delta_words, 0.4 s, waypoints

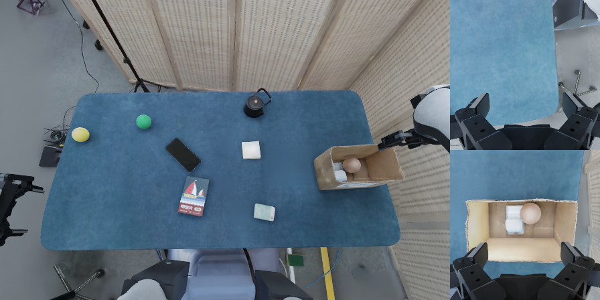R 508 555 227, -1 100 4, 100 0 7, 85. L -467 508 40, 0 100 0, -11 0 -99, 85. Camera 833, 0 93 36, 100 0 0

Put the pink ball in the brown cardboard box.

R right 7 down 4 tipnear 2 tipright 1 L right 0
